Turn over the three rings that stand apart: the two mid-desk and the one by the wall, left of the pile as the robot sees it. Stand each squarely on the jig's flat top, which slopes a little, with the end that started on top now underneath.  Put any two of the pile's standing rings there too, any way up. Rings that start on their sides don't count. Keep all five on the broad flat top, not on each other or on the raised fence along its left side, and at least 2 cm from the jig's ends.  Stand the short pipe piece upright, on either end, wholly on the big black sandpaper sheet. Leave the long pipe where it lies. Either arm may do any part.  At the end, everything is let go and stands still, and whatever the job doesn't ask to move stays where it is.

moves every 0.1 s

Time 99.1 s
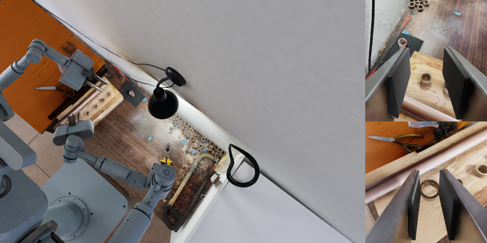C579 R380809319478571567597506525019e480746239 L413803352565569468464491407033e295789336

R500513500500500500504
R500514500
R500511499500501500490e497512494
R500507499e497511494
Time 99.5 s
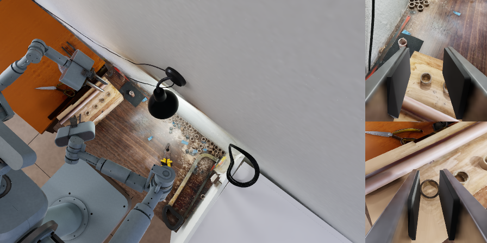C579 R380814319478571567597506525019e480750237 L413803352565569468464491407033e295789336

R499506500500500500504
R500506500
R500506500500500500490
R499504500500500500514
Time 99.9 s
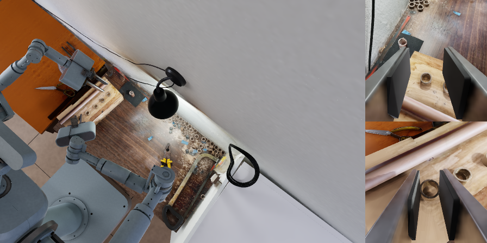C579 R380816320478571567597506525019e479752236 L413803352565569468464491407033e295789336

R500501499499500500515
R500500500499500500506
Re500504497
Re500504497
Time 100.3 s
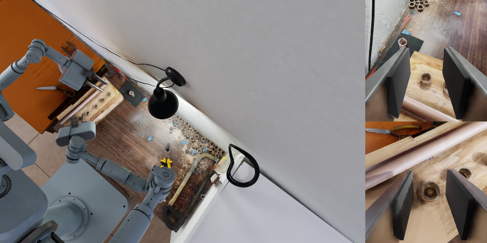C579 R380817320478571567597506525032e479752236 L413803352565569468464491407033e295789336

hold
R500494500
R500488500
R500486500
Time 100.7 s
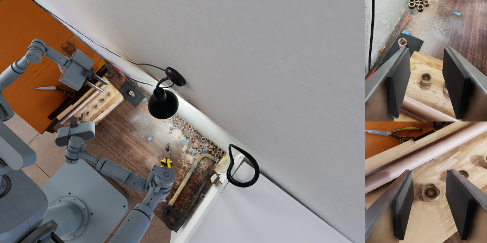C579 R380814319479572567597506525033e479751236 L413803352565569468464491407033e295789336

R500490501
R502491499
R504489496e505501496
R504487496e505501496
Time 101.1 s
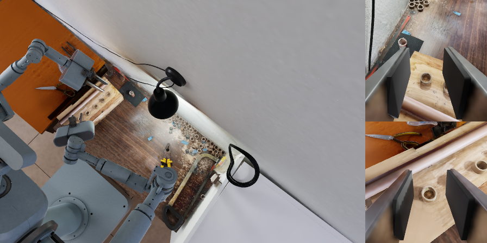C579 R381809318479571567597506525033e481750236 L413803352565569468464491407033e295789336

R504487496
R504488496
R505487497
R503492498
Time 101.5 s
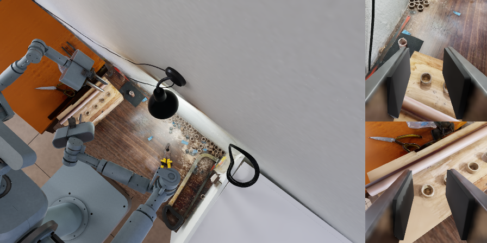C579 R382804316478571566597506525033e483748236 L413803352565569468464491407033e295789336

R504493497
R505490494
R505488494
R506489494
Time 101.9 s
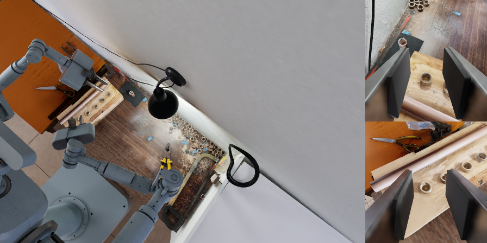C579 R384801314478572566597506525033e485746236 L413803352565569468464491407033e295789336

R506489495
R506489495
R505490495
R505490495
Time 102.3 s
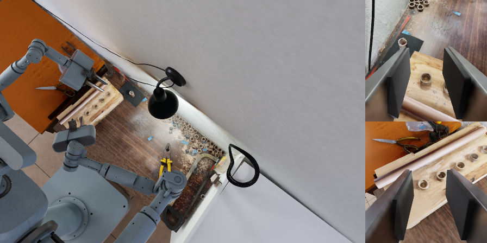C579 R386796311478572567597506525033e488744235 L413803352565569468464491407033e295789336

R506489495
R506489494
R506489494
R506488495
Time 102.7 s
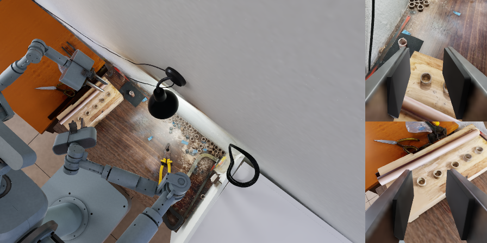C579 R389791308478572566597506525033e491741234 L413803352565569468464491407033e295789336

R505489495
R505489494
R506489494e508487500
R505490495e508486501
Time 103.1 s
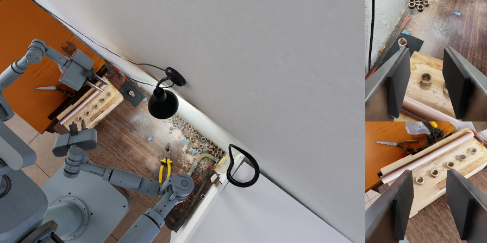C579 R391786306478571567597506525033e493737234 L413803352565569468464491407033e295789336

R504494499
R501498500
hold
hold
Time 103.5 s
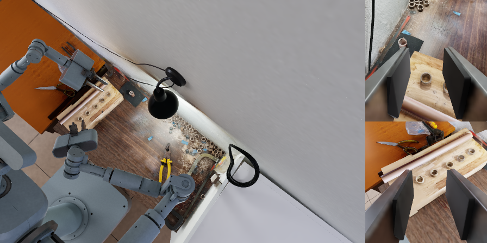C579 R392786305478571567597506525033e494735234 L413803352565569468464491407033e295789336

hold
hold
hold
hold
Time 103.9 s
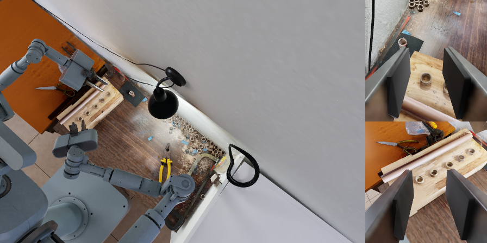C579 R392786305478571567597506525033e494735234 L413803352565569468464491407033e295789336

hold
hold
hold
hold
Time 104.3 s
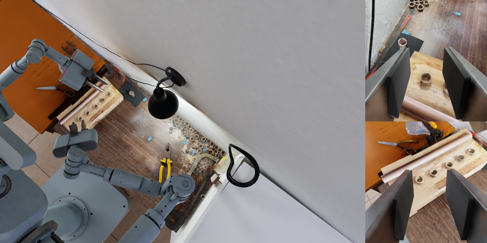C579 R392785305478571567597506525033e494735234 L413803352565569468464491407033e295789336

hold
hold
hold
hold
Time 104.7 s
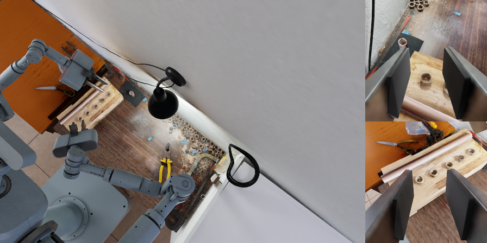C579 R392785305478571567597506525033e494735234 L413803352565569468464491407033e295789336

done
